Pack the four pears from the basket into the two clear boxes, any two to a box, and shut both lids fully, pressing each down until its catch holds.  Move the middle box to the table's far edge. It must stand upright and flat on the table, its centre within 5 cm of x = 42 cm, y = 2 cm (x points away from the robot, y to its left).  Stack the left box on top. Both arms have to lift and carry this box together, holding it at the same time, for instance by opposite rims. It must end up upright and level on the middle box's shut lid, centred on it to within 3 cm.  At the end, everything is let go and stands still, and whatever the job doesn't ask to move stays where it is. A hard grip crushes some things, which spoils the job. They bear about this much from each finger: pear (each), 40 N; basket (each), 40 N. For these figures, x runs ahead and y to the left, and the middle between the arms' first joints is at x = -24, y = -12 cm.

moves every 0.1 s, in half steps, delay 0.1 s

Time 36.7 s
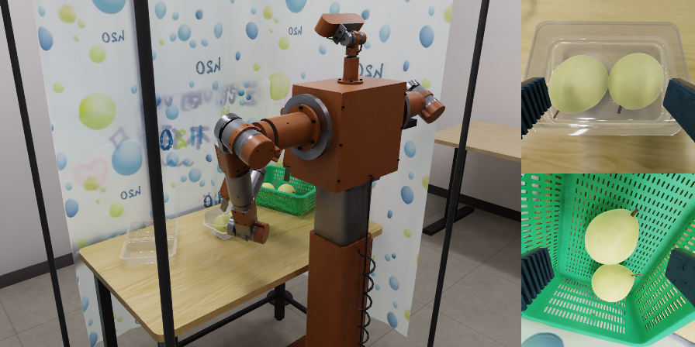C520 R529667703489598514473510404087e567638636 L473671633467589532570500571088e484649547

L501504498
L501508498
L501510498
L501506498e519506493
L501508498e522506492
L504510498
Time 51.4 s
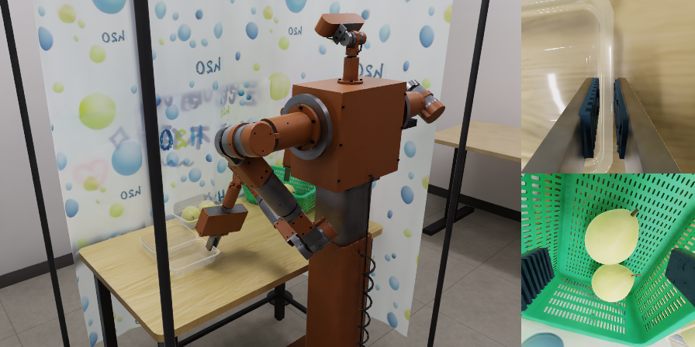C520 R529667703489598514473510404087e567638636 L459690588466593517577517562011e532651523

L570500544500496503500
L583500557
Re500500500 L547500534e481508504
L546500536e464516506
Re500500500 L528500529e474510506
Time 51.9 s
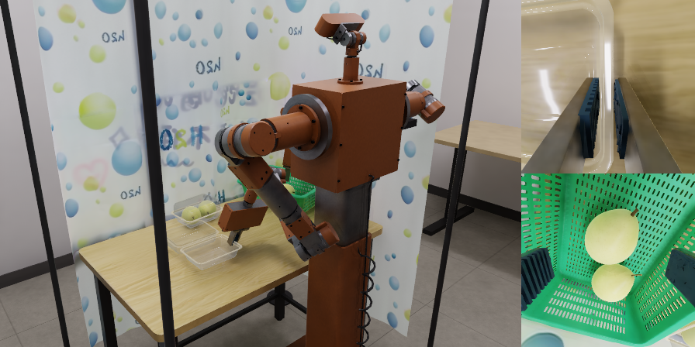C520 R529667703489598514473510404087e567638636 L475690598466593515575517564011e531652522

L543498539
Re500500500 L531500526e481504513
L546498539e478502520
L558500552
Re500500500 L537498534e485498521
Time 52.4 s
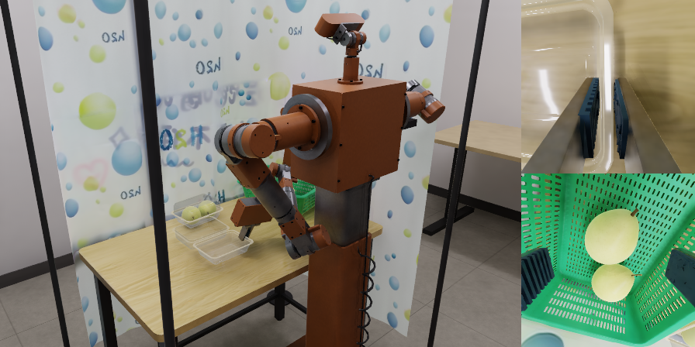C520 R529667703489598514473510404087e567638636 L486690607465593515575518564011e526653526

L535498530e476500522
L529500530
L523500522
L511498509e482502509
Le479506503
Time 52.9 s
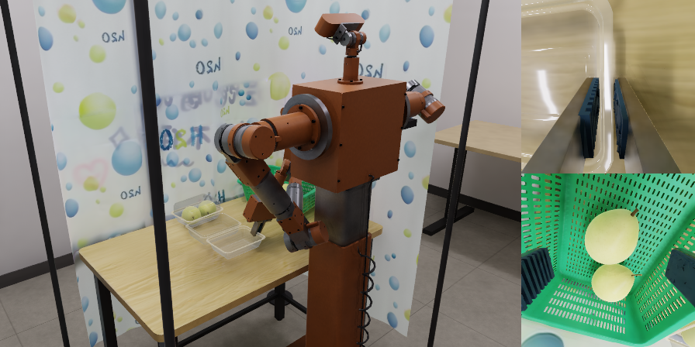C520 R529667703489598514473510404087e567638636 L495690614466593515575517564011e525651531

hold
hold
hold
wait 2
L500498500500500500540
L500496500500500500540
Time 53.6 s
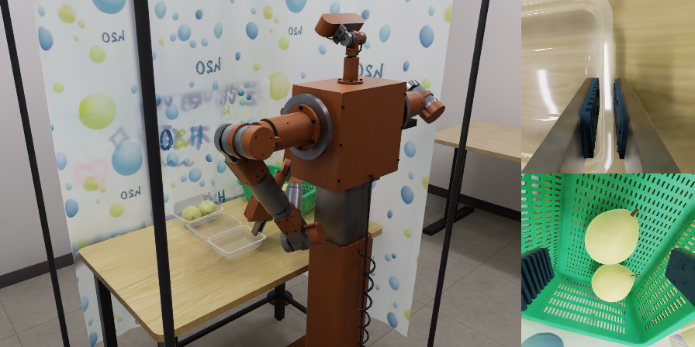C520 R529667703489598514473510404087e567638636 L495690615466593515575517564016e523652532

L500492500500500500540e476506506
L501488498500500500540e471506507
L503468500500502500535
L507452498500500500523
L508440499500500500511
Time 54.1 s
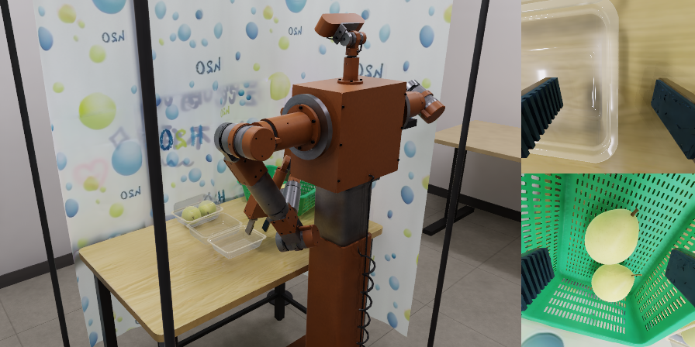C520 R529667703489598514473510404087e567638636 L495686613466593514575518564075e519652534

Re500500500 L506462500e479498519
L506460500e476498522
L501456498
L506466502
L503484500
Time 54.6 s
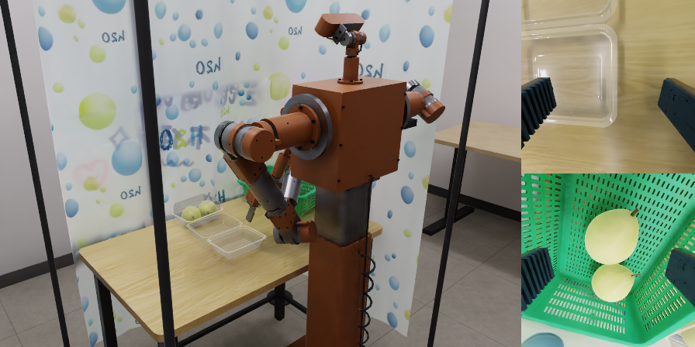C520 R529667703489598514473510404087e567638636 L497674613466593514575517564080e518650539

hold
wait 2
L496504499e496502499
L487512494497500495500e488504498
L471520488495498488500e479506500
L456528484493496484500e467508501
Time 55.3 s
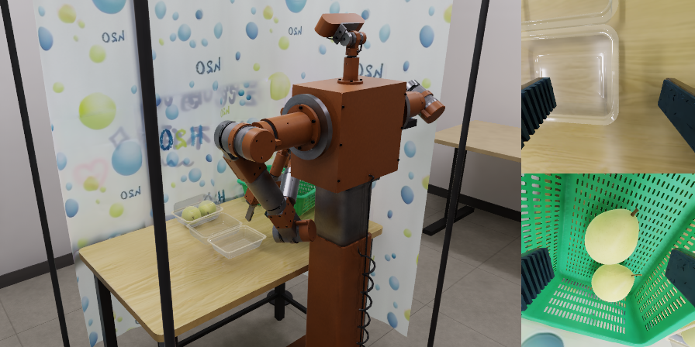C520 R529667703489598514473510404087e567638636 L496674613469594513576516563080e516650540

L446530480491496479500e456510502
L436526477492496475500e448510503
L426518476498496472500e441508502
L419508478503494471500e436508501
L413494482509494471500e431504504
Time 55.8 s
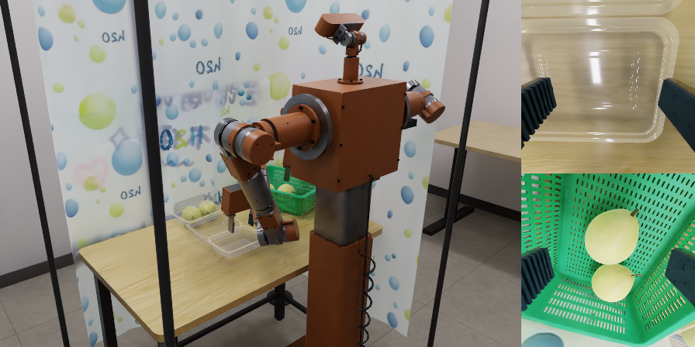C520 R529667703489598514473510404087e567638636 L480681607493599508576500565080e503652541

L408480485513496472500e428500505
L404464487519496474500e425496505
L405450488527496478500e426494503
L404436489530496483500e429492503
L407428486533496489500e431488504
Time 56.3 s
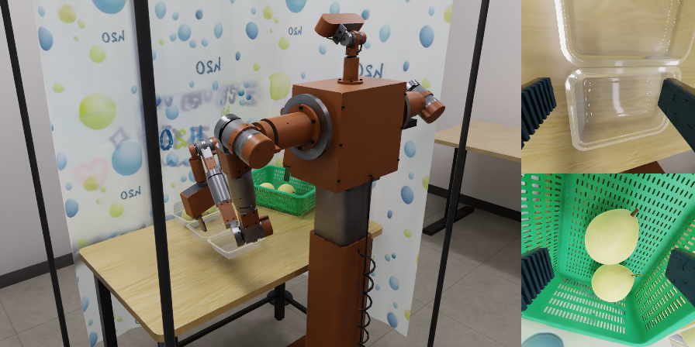C520 R529667703489598514473510404087e567638636 L456672603518595526571469564080e485652542

L412422486535498493500e436486501
L421420485534498497500e441484505
L430420483533498502500e448484503
L442428482529500503500e456484502
L452442483523500504500e463486503
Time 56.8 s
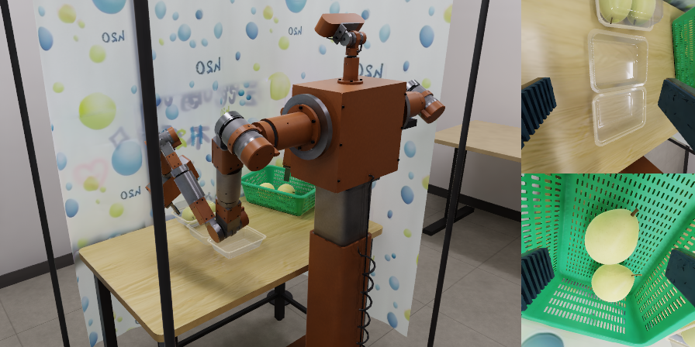C520 R529667703489598514473510404087e567638636 L435652599522581554569448551080e469649542

L466456487517500504500e475490502
L481474492510500503500e486494501
L494492498e494498500
hold
hold
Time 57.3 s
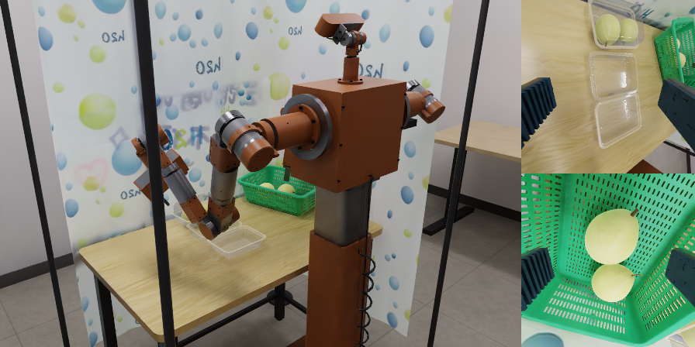C520 R529667703489598514473510404087e567638636 L429644597520575563570444545080e465647542

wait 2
L500520500
L500540500
L501544498
L501538498
L501520498
L501506498
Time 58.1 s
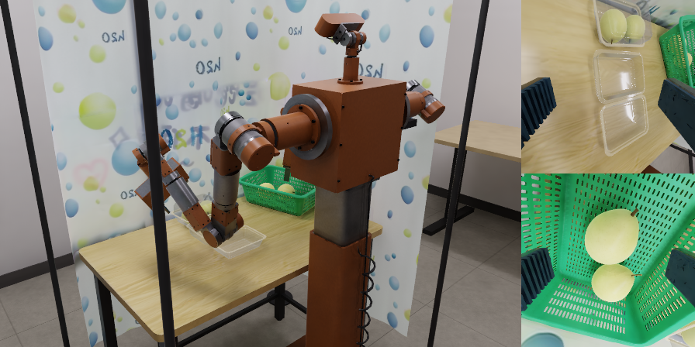C520 R529667703489598514473510404087e568638636 L429651597520575563570444544080e468650538

hold
hold
R500526500500496500500
R500550500500492500500
R500562500500490497500
R499568504500492497500
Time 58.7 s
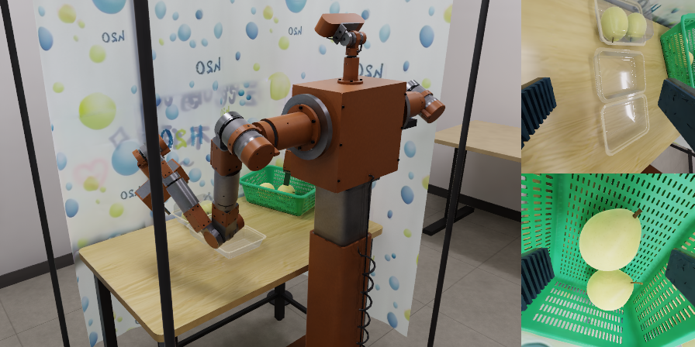C520 R529673703489598514476511403087e570641635 L429652597520575563570444544080e468651538

R499566504
R498560506
R496548505e520514504
R497540503e519512506
R500522503
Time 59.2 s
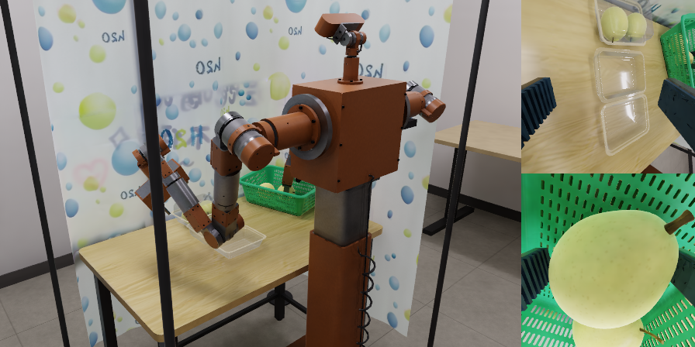C520 R527689705489599513479510403087e575645634 L429652597520575563570444544080e468651538

R503506500
hold
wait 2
R500500500500500500494
R500500500500500500494
R500500500500500500489
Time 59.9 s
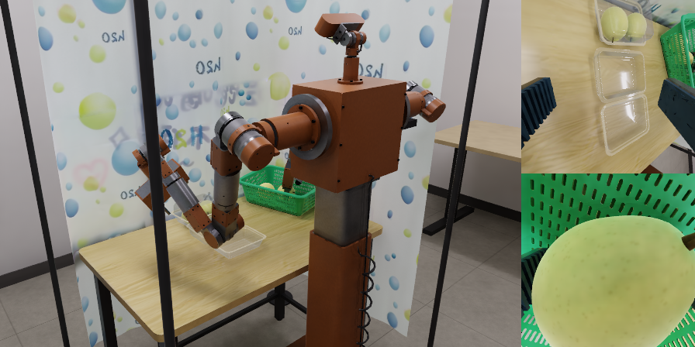C520 R528691704489599513479510403084e576646634 L429652597520575563570444544080e468651538

R500500500500500500489
R500500500500500500489
R500500500500500500494
R500500500500500500494
R500478500500500500494
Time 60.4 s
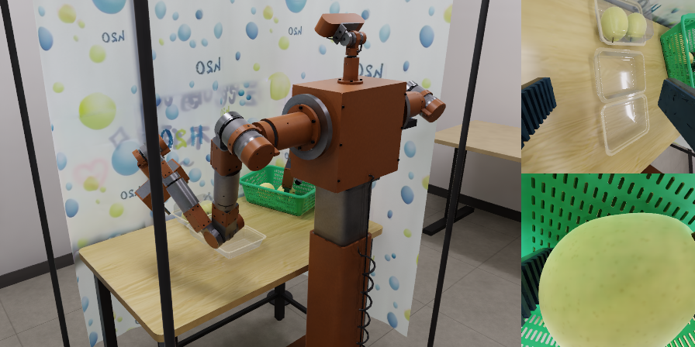C520 R528691705489599513479510403078e576645635 L429652597520575563570444544080e468651538

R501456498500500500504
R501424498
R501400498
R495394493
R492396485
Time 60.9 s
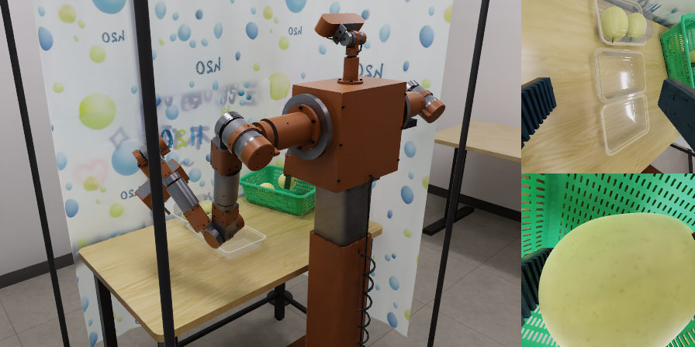C520 R529674703490599512479509403077e571641637 L429652597520575563570444544080e468651538

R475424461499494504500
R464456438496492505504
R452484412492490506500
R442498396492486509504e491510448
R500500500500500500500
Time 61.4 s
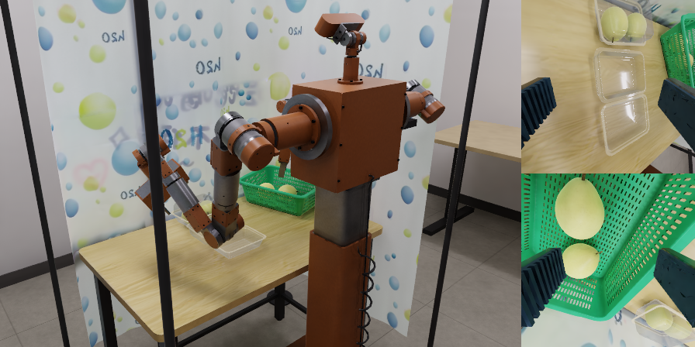C520 R520659688485599508485506401068e563636633 L429652597520575563570444544080e468651538

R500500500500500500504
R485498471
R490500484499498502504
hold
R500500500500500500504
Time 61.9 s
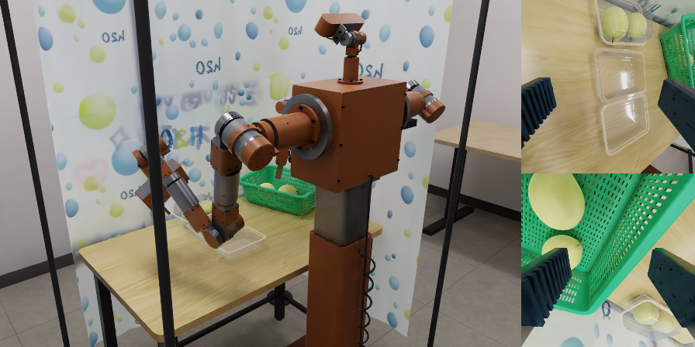C520 R517659684483598507487505401059e563637630 L429652597520575563570444544080e468651538

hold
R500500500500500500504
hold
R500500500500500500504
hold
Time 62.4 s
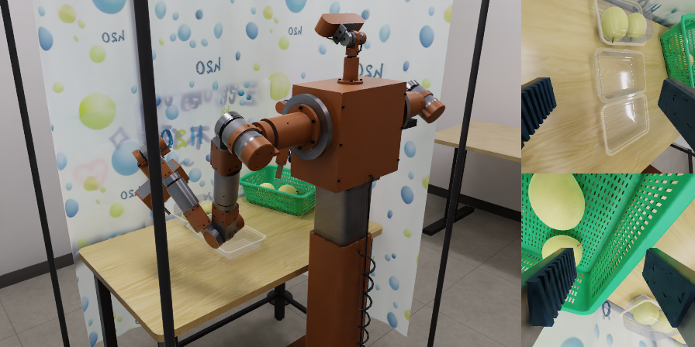C520 R517659684483598507487505401050e563637630 L429652597520575563570444544080e468651538

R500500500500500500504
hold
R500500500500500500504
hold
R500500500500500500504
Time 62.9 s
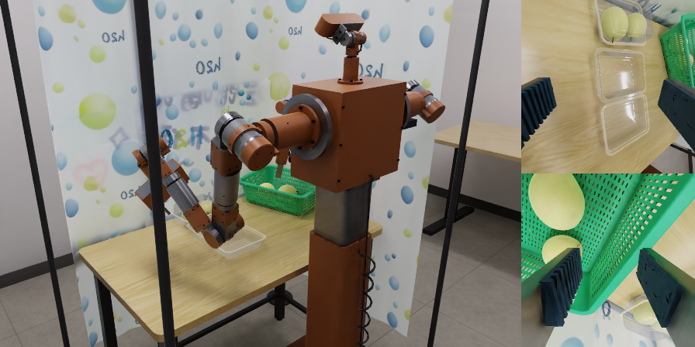C520 R517659684483598507487505401041e563637630 L429652597520575563570444544080e468651538

hold
R500500500500500500504
hold
R500500500500500500504
hold
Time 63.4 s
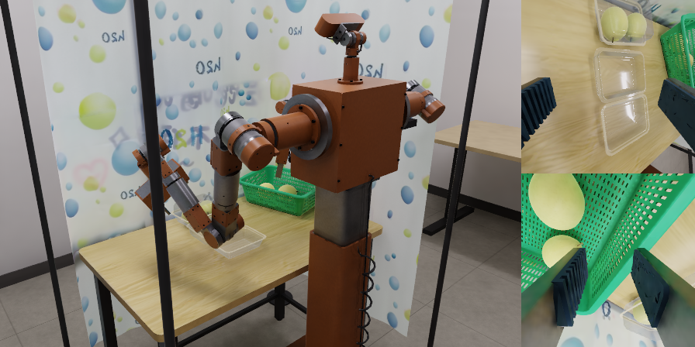C520 R517659684483598507487505401033e563637630 L429652597520575563570444544080e468651538

R500500500500500500504
hold
R500500500500500500504
hold
R500500500500500500504
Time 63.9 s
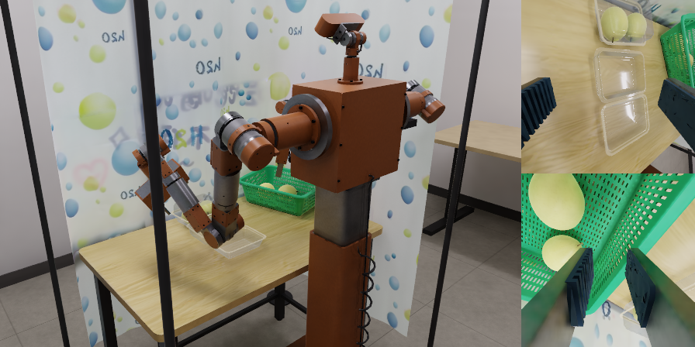C520 R517659684483598507487505401024e563637630 L429652597520575563570444544080e468651538

hold
R500500500500500500504
hold
R500500500500500500504
hold
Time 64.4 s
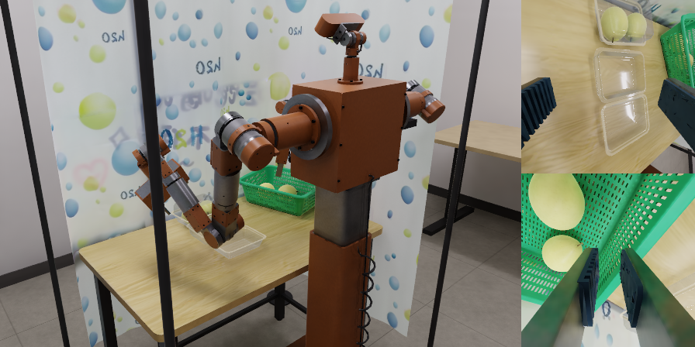C520 R517659684483598507487505401015e563637630 L429652597520575563570444544080e468651538

R500500500500500500504
hold
R500500500500500500504
hold
R500500500500500500504
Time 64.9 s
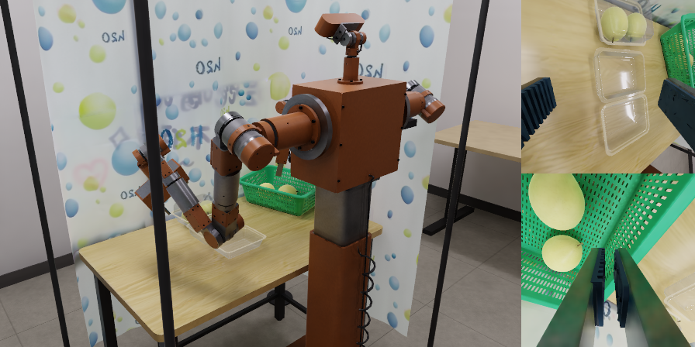C520 R517659684483598507487505401006e563637630 L429652597520575563570444544080e468651538

hold
R500500500500500500504
hold
R500500500500500500504
hold
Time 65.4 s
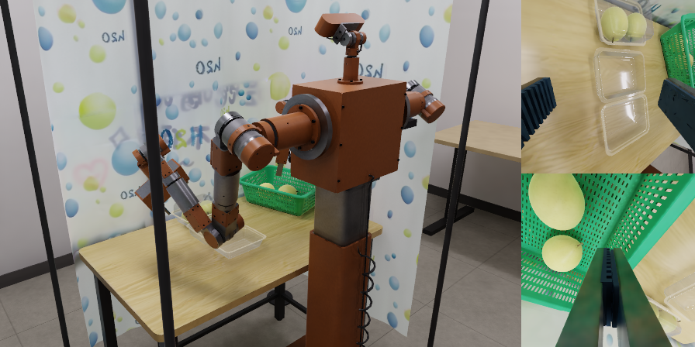C520 R517659684483598507487505401000e564637631 L429652597520575563570444544080e468651538

R509500508500510500540
R517500517500520500540
R527500530497534500540
R536502541497544500540e512502523
R536502544499548502540e513504524
R538504545500552500540
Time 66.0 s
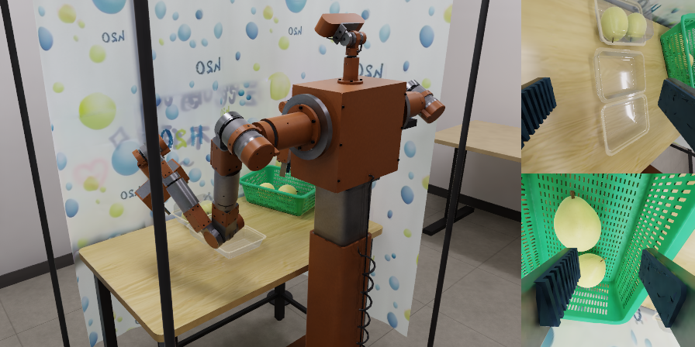C520 R525660691487599510458503409052e565637633 L429652597520575563570444544080e468651538

R527504530498540499530
R515504516497528500517
R513514516499514502505
R514524517e527518518
R511530509e531522513
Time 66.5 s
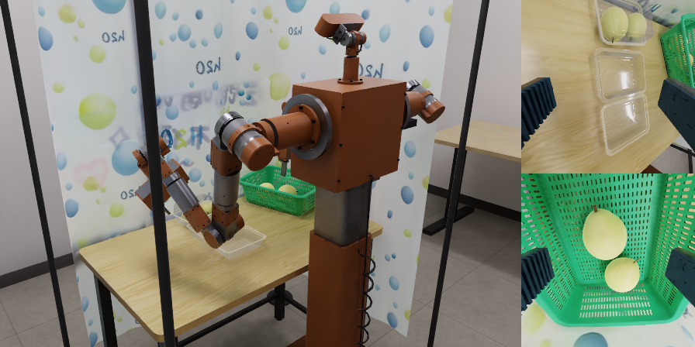C520 R530662699489599513434502424087e565637634 L429652597520575563570444544080e468651538

R507534504
R500520500
R500506500
hold
hold
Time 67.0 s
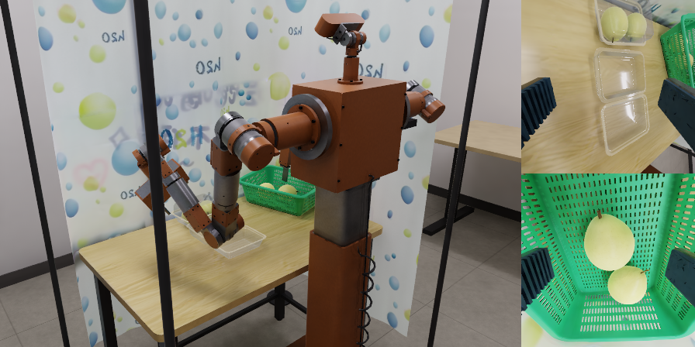C520 R532667699489599512434502425087e570641635 L429652597520575563570444544080e468651538

hold
R495522503500506500500
R488546508500510500500
R486560507500508500500
R488566508500508500500
R492564506
R495560506e524516502
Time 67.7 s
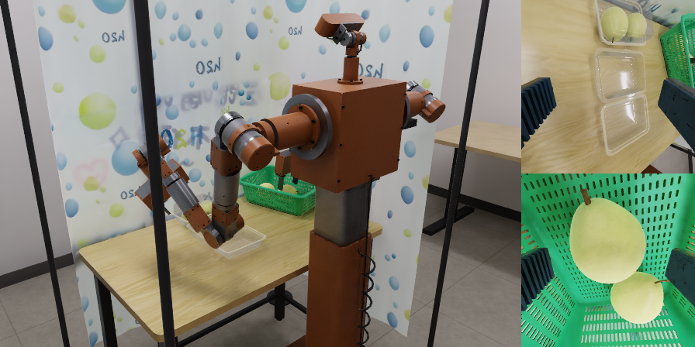C520 R528680702489598514429502429087e572643633 L429652597520575563570444544080e468651538

R498550506e523514507
R500540506
R500522503
R500506500
hold
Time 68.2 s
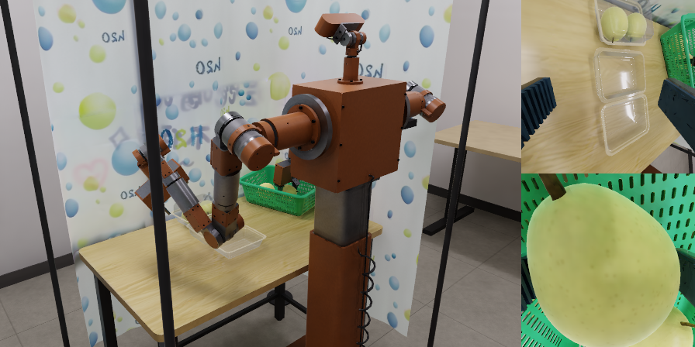C520 R527690703490599514429502430087e576646633 L429652597520575563570444544080e468651538

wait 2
R500500500500500500493
R502498501500500500493
R500500500500500500487
R500500500500498500487
R500500500499498502487
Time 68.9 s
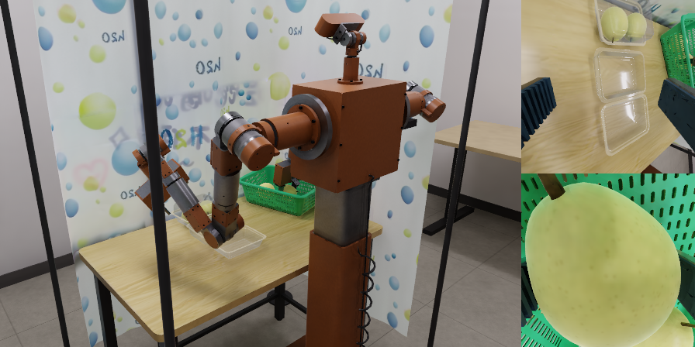C520 R527690703490599514429502430076e576646633 L429652597520575563570444544080e468651538

R500500500500500500487
R500500500500500500493
R500500500499500502493
R502500501500500500493
hold
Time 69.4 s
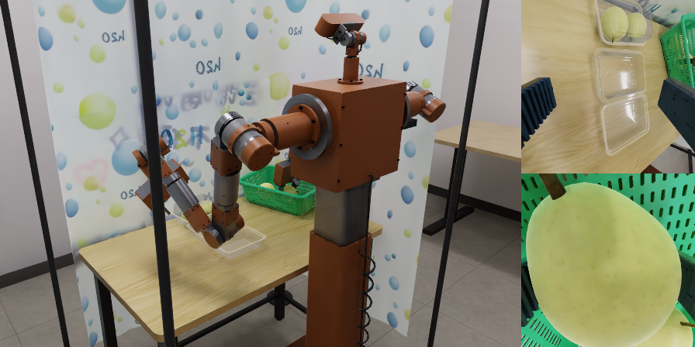C520 R527690703489599513429502429075e576646633 L429652597520575563570444544080e468651538

R501478498
R501456498
R498426499
R500400497
R495394493
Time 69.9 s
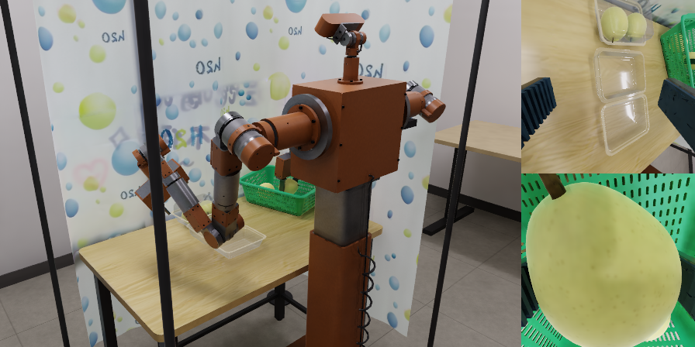C520 R529679702490599512429502429075e573643634 L429652597520575563570444544080e468651538

R493396486
R485428477502496501490
R479458472502492501490
R479478463499478502490e502500501
R477492459499466502490e512510505
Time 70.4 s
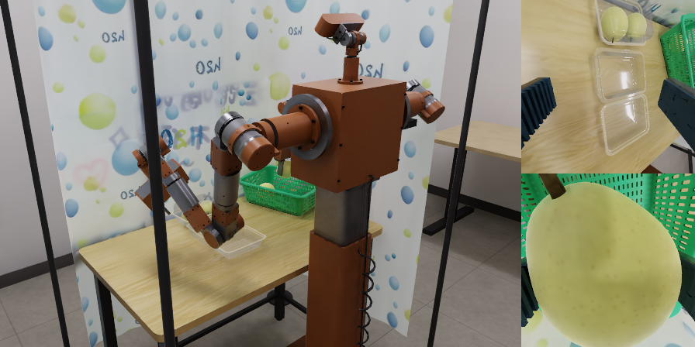C520 R525660696489599512434501425075e565637636 L429652597520575563570444544080e468651538

R472494453500466503490
R465498439500466503490
R455498417500456503490
R445498401497448503490
R440498394497446503490
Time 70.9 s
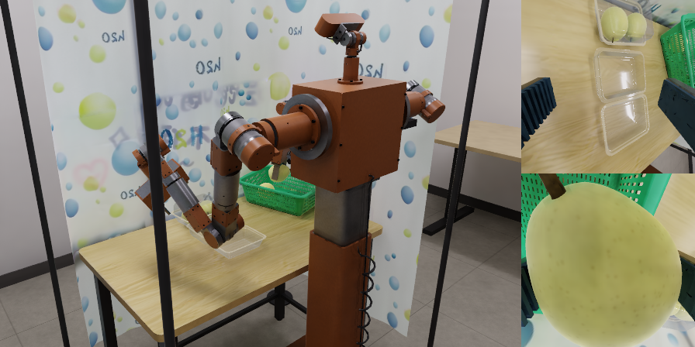C520 R515659678483598506466500406075e566639632 L429652597520575563570444544080e468651538

R440498394499446504490e500506484
R440500394499444504490e501504493
R443500397500444503490
R442502396502446507490
R440504394504446511490
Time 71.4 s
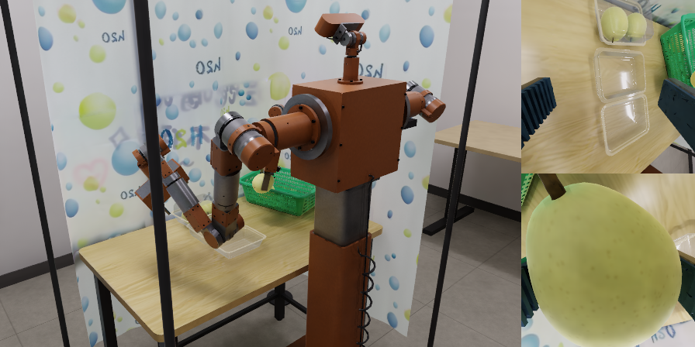C520 R499658649479598494519498402075e564639626 L429652597520575563570444544080e468651538

R443508394505448512490e504506498
R442510396504448514490e505504510
R445510398505446512490
R443510397505446512490
R450508405504452511490
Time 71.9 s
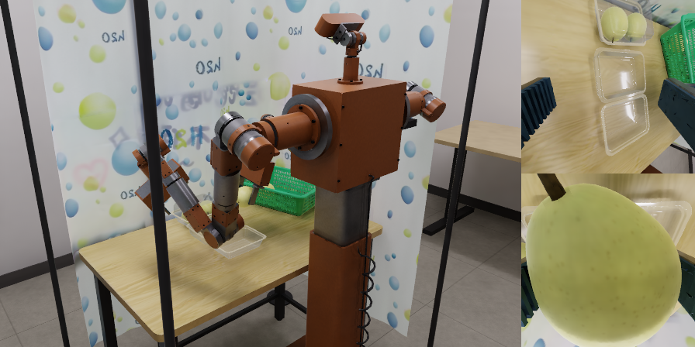C520 R482661620472595485565507425075e563639623 L429652597520575563570444544080e468651538

R455506417504458511490e487486518
R465508436504460511490e491486532
R475508458505460510490
R482510469504472508490
R485510474503482505490
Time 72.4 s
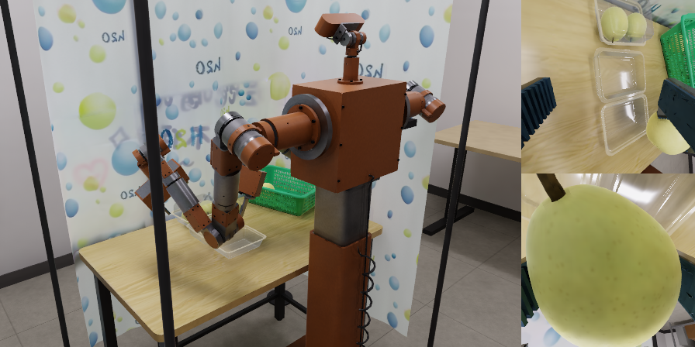C520 R472663602470592476588517456075e560636626 L429652597520575563570444544080e468651538

R483526467502490501490
R477540462
R488562474
R498578490
R501564498
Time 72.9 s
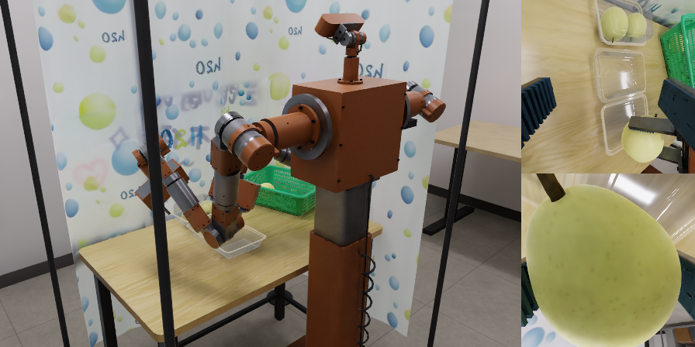C520 R467673593469592475590520462075e560637623 L429652597520575563570444544080e468651538

R503542500
R500518500
hold
hold
hold
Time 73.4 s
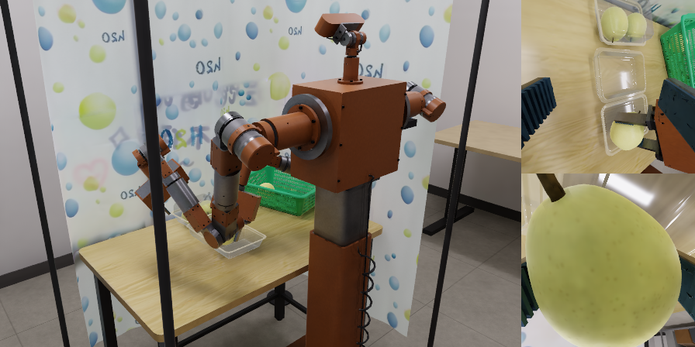C520 R468682593470592474591519462075e564640622 L429652597520575563570444544080e468651538

R500518500
R502538501499500502490
R504538501
R505532504
R505528504e513512485
R503526503e513514482
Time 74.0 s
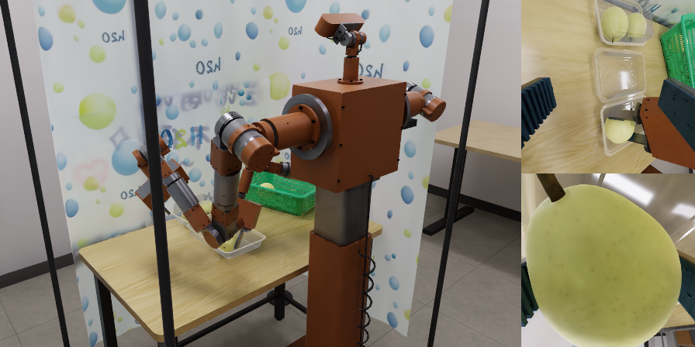C520 R468690594469592474590520462075e566642622 L429652597520575563570444544080e468651538

R503514500
hold
hold
hold
hold
R500500500500500500514
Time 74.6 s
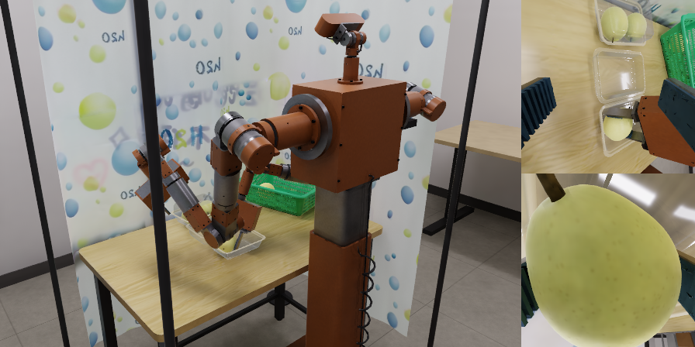C520 R468691595468591475590521462075e567643620 L429652597520575563570444544080e468651538

R500500500500500500507
hold
hold
hold
hold
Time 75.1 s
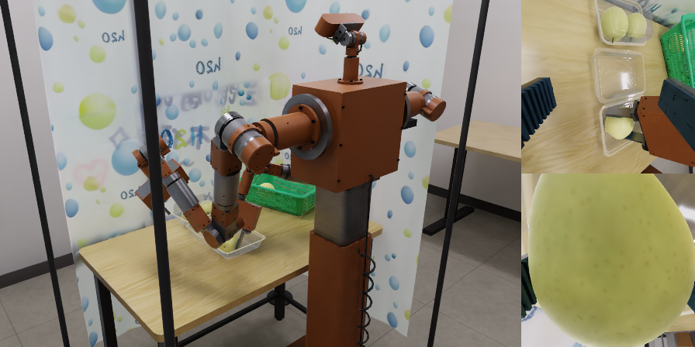C520 R468691594468591475590521462082e567643620 L429652597520575563570444544080e468651538

hold
R508478506
R515456513
R515426516
R517400517
